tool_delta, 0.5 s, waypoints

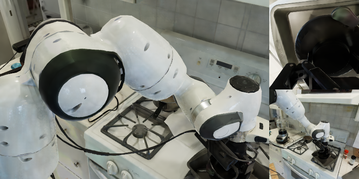R 308 704 543, 14 99 8, -45 -1 89, 64. Camera 827, 0 60 80, 100 0 0

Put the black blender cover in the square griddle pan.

R478499492501497499461
